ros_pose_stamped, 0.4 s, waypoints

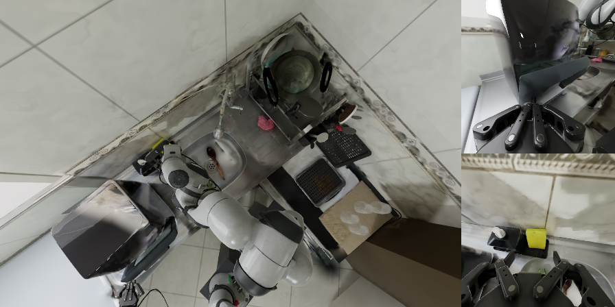R 674 -134 340, 58 -3 -82, -5 -100 -1, 90. L 395 399 293, 68 -63 -38, -69 -73 -2, 0. Camera 325 -225 1315, 11 -12 -99, -75 -66 0
right_pose: {position: {x: 0.6737, y: -0.1342, z: 0.3396}, orientation: {x: 0.953, y: -0.026, z: 0.303, w: 0.005}}
right_gripper: {position: 0.0896}
left_pose: {position: {x: 0.3953, y: 0.3993, z: 0.2935}, orientation: {x: 0.770, y: -0.312, z: 0.520, w: 0.199}}
left_gripper: {position: 0.0000}

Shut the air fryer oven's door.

right_pose: {position: {x: 0.6728, y: -0.1350, z: 0.3402}, orientation: {x: 0.953, y: -0.025, z: 0.302, w: 0.006}}
right_gripper: {position: 0.0895}
left_pose: {position: {x: 0.4238, y: 0.3790, z: 0.3135}, orientation: {x: 0.751, y: -0.304, z: 0.544, w: 0.218}}
